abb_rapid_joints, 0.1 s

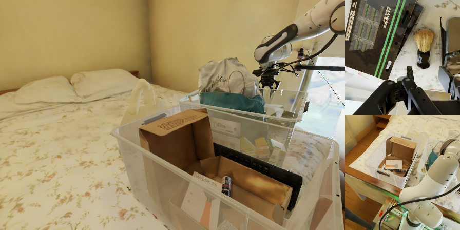R joints -14 34 -21 -90 5 117 50, 561 -367 118, -14 -7 -99, 98 11 -15, 43. Camera 176 765 449, 69 -59 -41, -66 -75 -2
MoveAbsJ [-13.7,33.5,-20.8,-90.4,4.5,116.5,50.2], vmax, fine, tool0;
g_MoveTo 42.5;

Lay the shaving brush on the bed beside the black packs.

MoveAbsJ [-13.7,33.3,-20.8,-90.6,4.7,116.6,50.1], vmax, fine, tool0;
g_MoveTo 42.1;
